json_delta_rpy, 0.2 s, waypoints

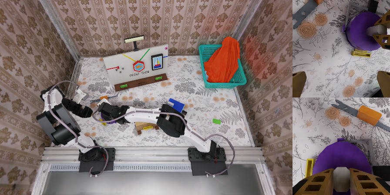R 235 262 54, 43 51 -74, 75 -66 -2, 18. L 228 382 102, 13 -41 -90, -49 -82 30, 92. Camera -165 4 949, 49 2 -87, 0 -100 -3

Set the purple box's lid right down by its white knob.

{"right": {"position": {"x": -0.8, "y": 5.7, "z": 1.0}, "rotation": {"roll": -1.8, "pitch": 0.4, "yaw": 0.5}, "grip": 0.05}, "left": {"position": {"x": 0.0, "y": -0.1, "z": 0.0}, "rotation": {"roll": -0.1, "pitch": 0.0, "yaw": 0.0}, "grip": 1.00}}
